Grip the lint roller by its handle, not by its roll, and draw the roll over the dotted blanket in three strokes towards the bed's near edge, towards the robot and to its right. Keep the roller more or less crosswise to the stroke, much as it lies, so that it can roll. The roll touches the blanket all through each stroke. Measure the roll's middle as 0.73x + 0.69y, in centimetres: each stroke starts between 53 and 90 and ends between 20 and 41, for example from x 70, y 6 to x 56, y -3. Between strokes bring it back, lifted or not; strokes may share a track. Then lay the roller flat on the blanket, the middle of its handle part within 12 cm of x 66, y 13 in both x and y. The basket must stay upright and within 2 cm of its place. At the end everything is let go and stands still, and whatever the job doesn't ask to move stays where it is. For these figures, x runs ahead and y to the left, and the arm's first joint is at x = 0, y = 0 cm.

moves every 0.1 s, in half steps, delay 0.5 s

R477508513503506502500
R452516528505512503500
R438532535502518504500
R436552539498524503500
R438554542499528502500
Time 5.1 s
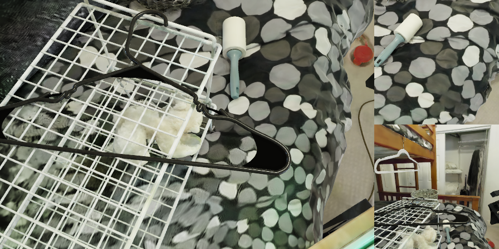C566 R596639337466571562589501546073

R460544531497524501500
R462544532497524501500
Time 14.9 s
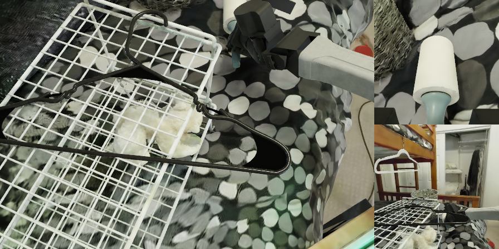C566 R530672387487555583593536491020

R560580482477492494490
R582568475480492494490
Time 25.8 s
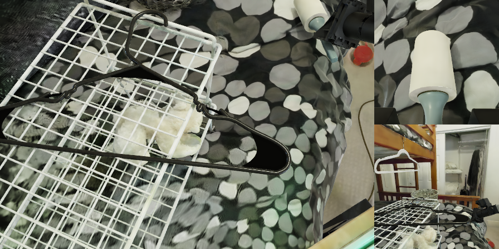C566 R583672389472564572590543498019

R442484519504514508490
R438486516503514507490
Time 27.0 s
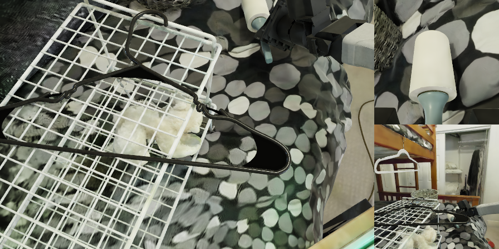C566 R545672389473562574588547493019

R509522501491504496490
R540526501491502499490
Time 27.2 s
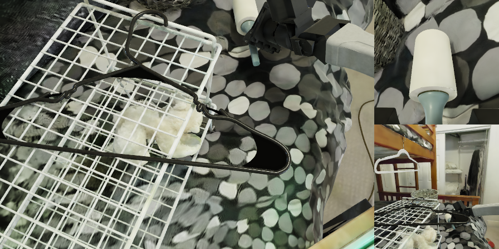C566 R540674388474564572589546491019

R572528497491500499490
R598518494491500496490
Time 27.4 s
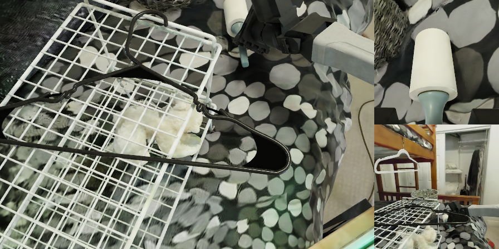C566 R532674387475567570589544490019

R611502500493502496490
R620498508495504497490
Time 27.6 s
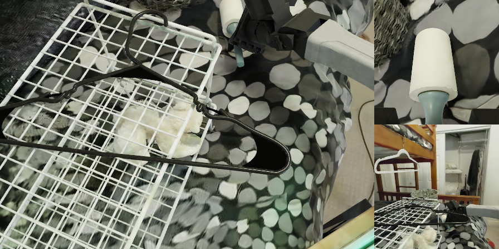C566 R530674386475569569590543489019

R624500506496504495490
R625504504494504494490
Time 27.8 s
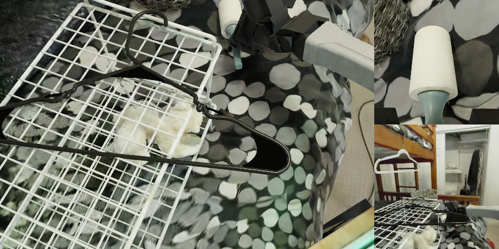C566 R530676385474569568589544490019

R627508501494504494490
R623512496494502494490
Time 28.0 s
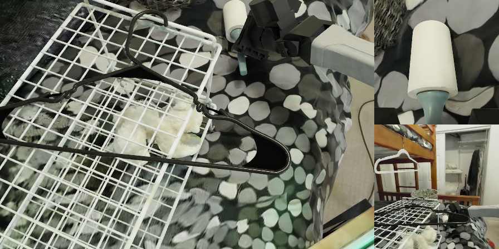C566 R534677384472570566589544491019

R615514490494500494490
R613512487494498494490
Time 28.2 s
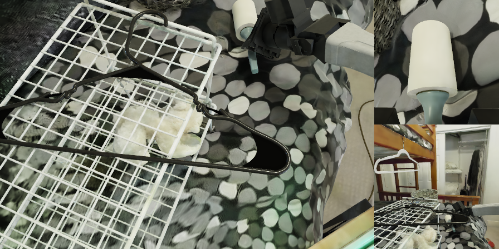C566 R541676384471570565589545491019

R609512484493498496490
R603506483495496497490
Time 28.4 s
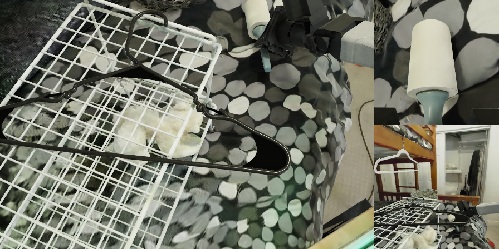C566 R547676384472570565589545490019

R598498484498494499490
R597490485500494500490
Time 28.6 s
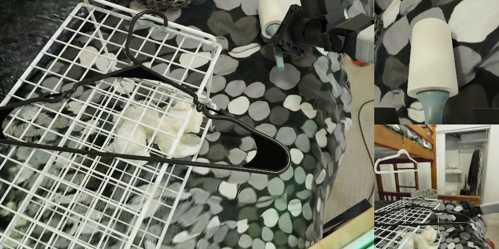C566 R557675385473570566589545489019

R585486485500494500490
R572486486502492501490
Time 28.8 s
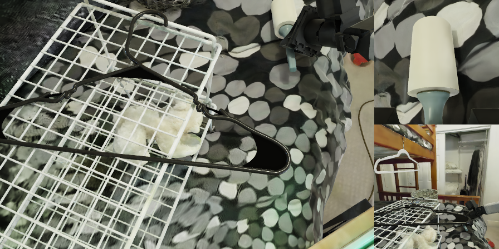C566 R565677385475572565589543487019

R564484487503492502490
R513464485504492501490
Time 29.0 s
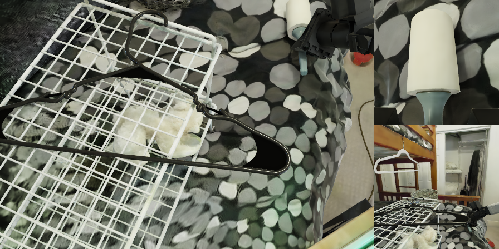C566 R572679385476573564590542486019

R468446483507492497490
R438430485511494495490
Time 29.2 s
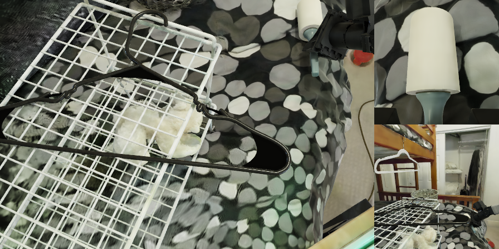C566 R579679384476574563590542485019

R412422491515494496490
R402418499517496497490
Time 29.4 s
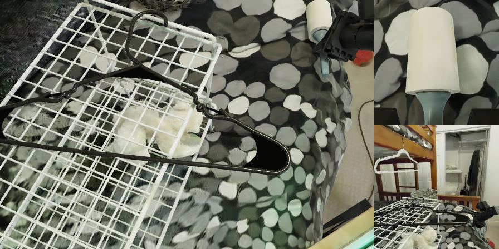C566 R587681384477575562590541484019

R412422506517502497490
R444438515517508497490
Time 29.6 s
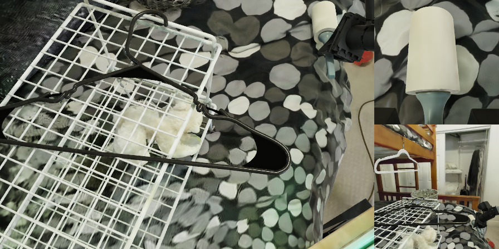C566 R590682383477576561590540483019

R451462515513510495490
R447484508508510491490
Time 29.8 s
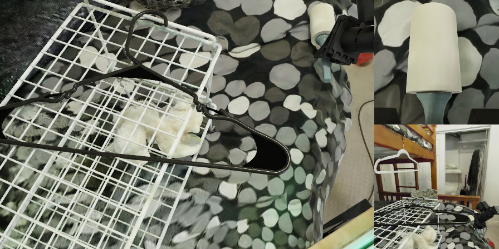C566 R584681380478578559592537486019

R432492505507510490490
R442492504507508493490
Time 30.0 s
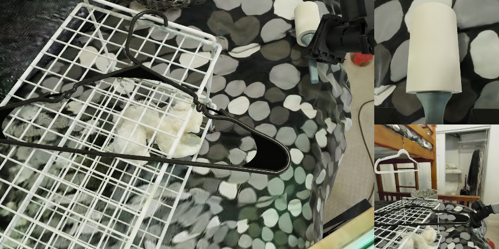C566 R574676378476577559593536491019

R441490506509508494490
R440492510509510494490
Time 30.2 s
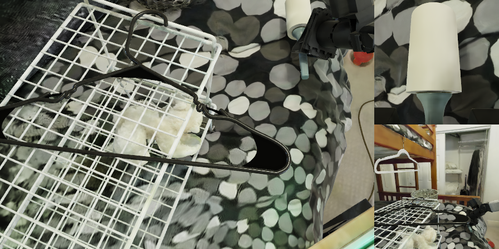C566 R568671378476574562593536493019

R432494512510510492490
R444498508509508494490
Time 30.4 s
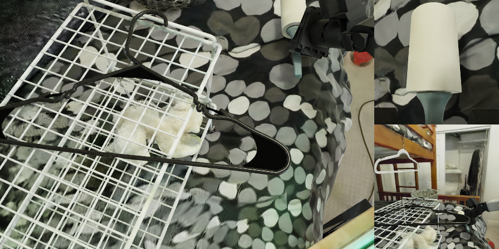C566 R565671378479574563594534492019

R443508505509508494490
R444514508507510493490
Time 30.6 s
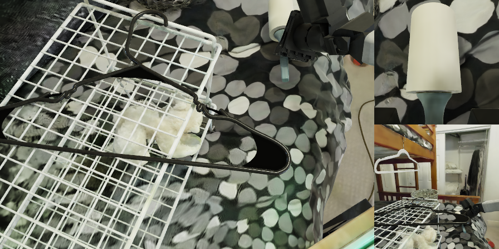C566 R556672376480575563595531493019

R438522509508510491490
R449518507509508494490
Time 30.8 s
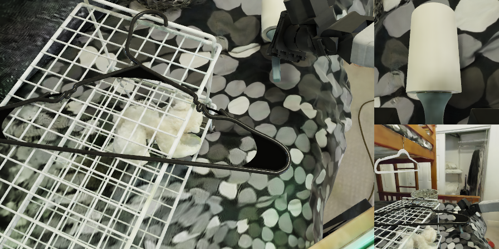C566 R553672376482575564595529492019

R459532507509508494490
R472544510509508494490
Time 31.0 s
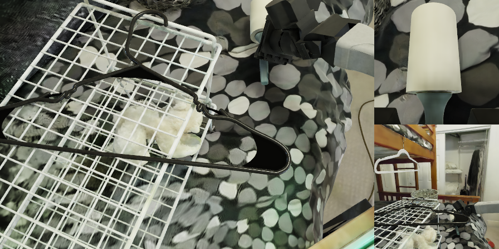C566 R545673375484575565596527493019

R480548515509508494490
R491546513508508496490
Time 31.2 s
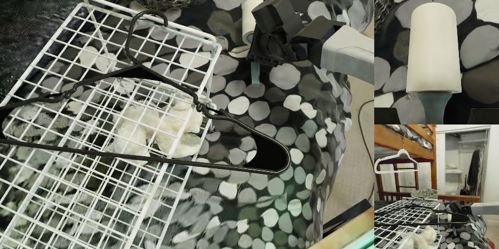C566 R540675375486575565597524493019

R496534514507506497490
R501520513506506499536
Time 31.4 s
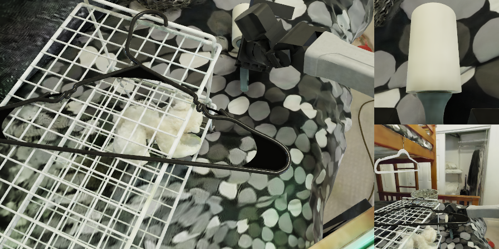C566 R534679373488574566597522493019

R506520509503504499536
R506518506501504498531
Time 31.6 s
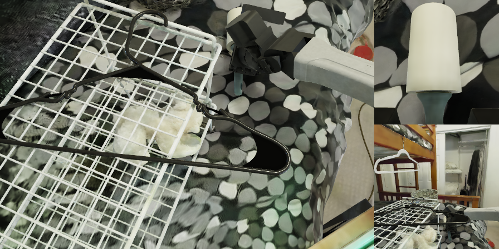C566 R532681373489574566597521493019

R511522502498504496510
R514524500496504495500
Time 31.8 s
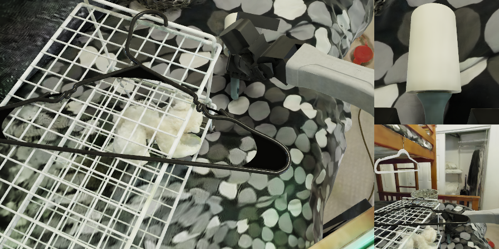C566 R530686374491573568598519492019

R513524499496504495500
R512524501496502495500
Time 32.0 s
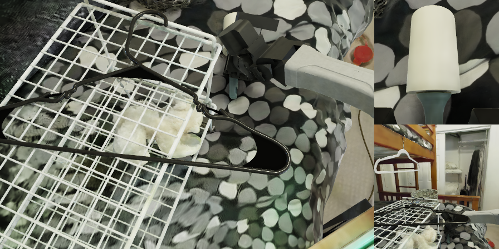C566 R530686374491572569598520492033

R512522501
R509490494
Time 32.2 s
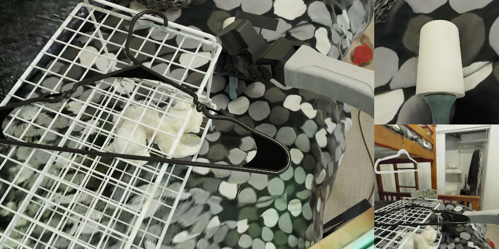C566 R529686375490571570597522492055

R507456490
R522420464499500497511
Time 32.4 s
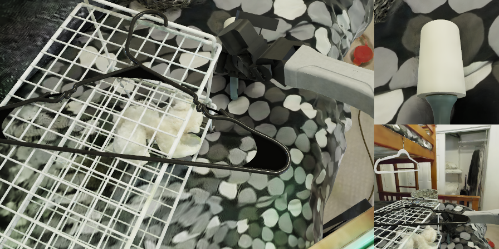C566 R529686375490571570597522492054

R533390447505500503512
R537388441506500506516
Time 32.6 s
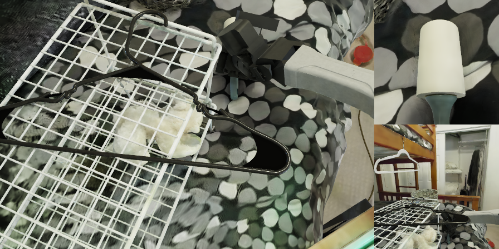C566 R529686375491571570597522491054

R524390453508500510507
R511400469510500514505
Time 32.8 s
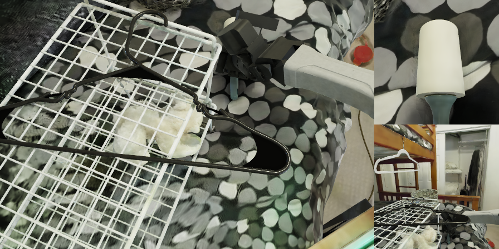C566 R529686375491571570597521491054

R511416473509500511500
R508428477509498511500
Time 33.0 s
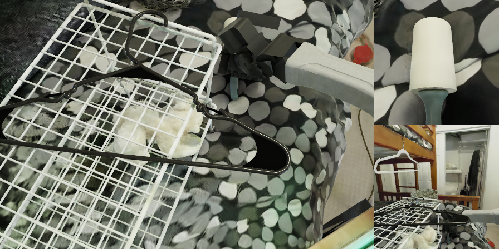C566 R533685372495574567598516490062

R503430481509498511500
R501426484510498514500
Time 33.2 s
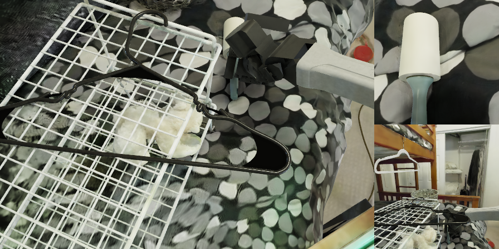C566 R537681367497575566599513489071

R500422486510498514500
R500422486510500514500
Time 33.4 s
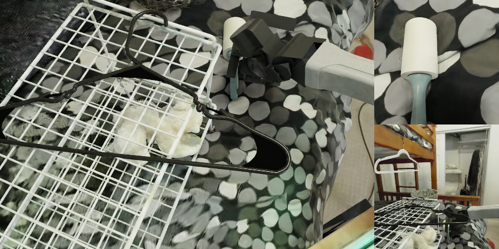C566 R538677364497575566598514489074

R498422484510500514500
R497428486510498514500
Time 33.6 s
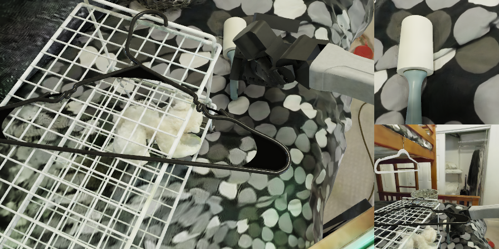C566 R540677363497575566599513489074

R497434491511498512500
R496436495509498511500
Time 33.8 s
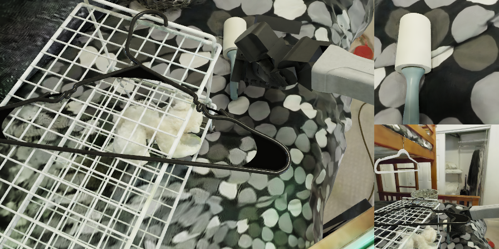C566 R541677362498575566599512489074

R493436496509498511500
R492436497510498514500
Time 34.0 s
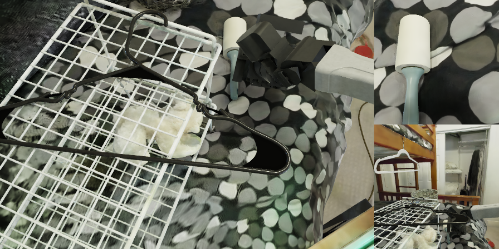C566 R541675361497575566599513489074

R492436497510498514500
R492440497509498511500
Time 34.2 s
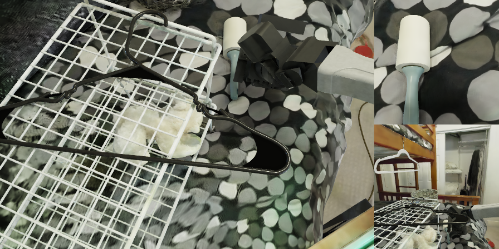C566 R542675360497575566598513489074

R494454498506498509500
R497476498
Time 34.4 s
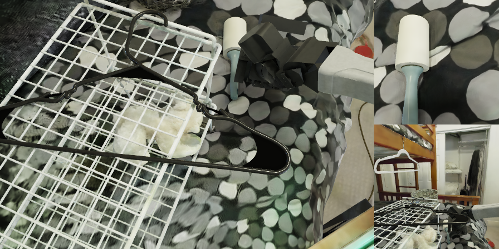C566 R542675360497575566599513489074

R500494500
R501506498
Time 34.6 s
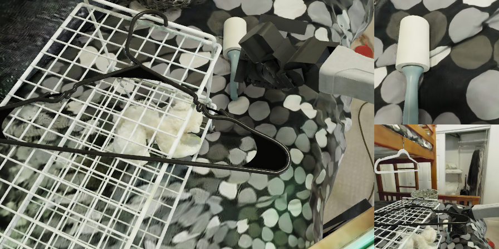C566 R542673360497574567598514489074

R501506498
R500506500
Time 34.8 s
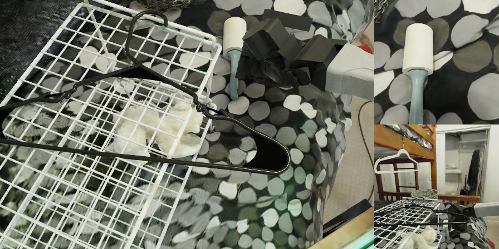C566 R541669360494572569598518490074

R500504500
R500504500
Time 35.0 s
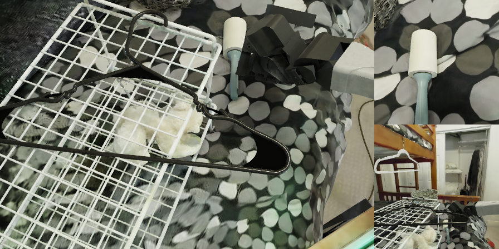C566 R541666360493571570598520490074

R500504500
R500504500
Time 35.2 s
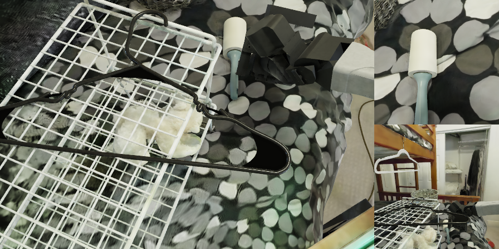C566 R541666360493571570598519490074

hold
hold
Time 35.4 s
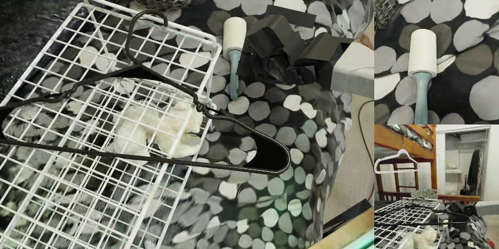C566 R541666360493571570598519490074

hold
hold
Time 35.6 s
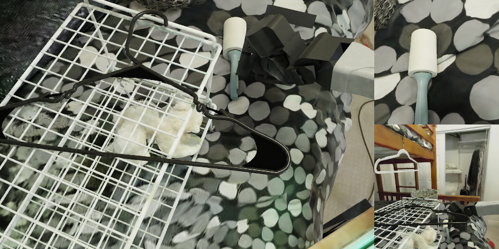C566 R541666360492571570598520490074

hold
hold
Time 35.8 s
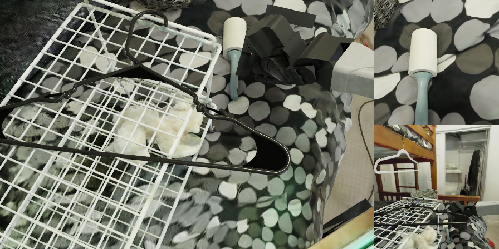C566 R541666359492572569598520491074

hold
hold
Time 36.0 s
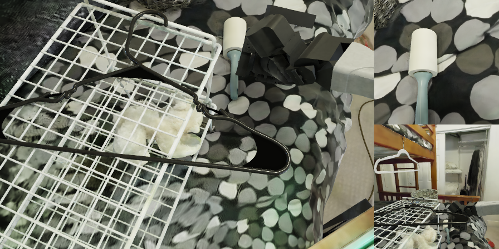C566 R541666359492572569598520491074

hold
hold
